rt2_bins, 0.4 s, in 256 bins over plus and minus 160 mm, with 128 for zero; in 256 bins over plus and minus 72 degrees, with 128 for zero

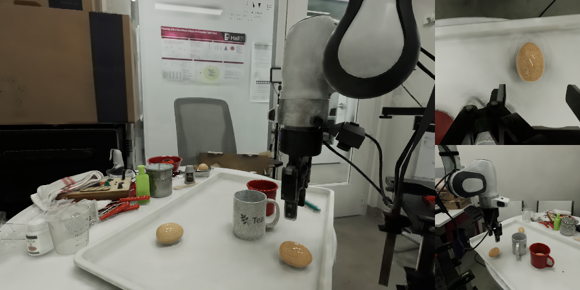R 394 34 117, -1 1 -100, 11 99 1, 69. Camera 349 492 326, 42 -89 -18, -90 -43 1

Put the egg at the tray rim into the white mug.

0 128 128 118 128 128 129 54
